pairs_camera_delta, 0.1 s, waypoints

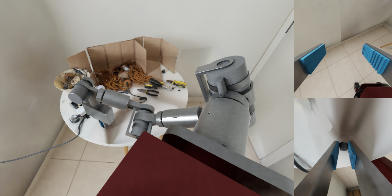R -231 149 759, 0 69 72, 89 33 -32, 19. L -604 594 423, -63 17 76, 53 -62 58, 74. Base. Head -58 46. Camera 682, 0 -70 -72

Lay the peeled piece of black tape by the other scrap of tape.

R: position x=+54 y=-56 z=-1 rotation rx=+0.1 ry=-0.6 rz=-0.2 grip=-4 | L: position x=+0 y=+0 z=+0 rotation rx=-0.1 ry=+0.0 rz=+0.0 | base forward=+0 left=+0 turn_left=+0.1 | head pan=+0.6 tilt=+0.0
